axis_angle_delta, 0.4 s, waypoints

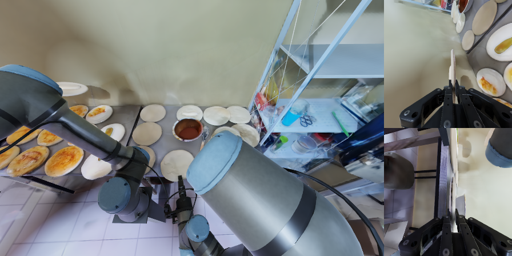R 124 77 23, 96 21 -20, 20 4 98, 14. L 448 773 371, 77 -54 -34, -28 19 -94, 10. Camera -111 1 771, 62 1 -78, 1 -100 -1

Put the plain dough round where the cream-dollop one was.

right position: 0.0 -1.0 8.0; rotation: -0.56 -0.19 -0.81 0.2; gripper: 0.0
left position: 0.1 0.0 -0.1; rotation: 0.29 0.72 0.63 0.4; gripper: 0.0
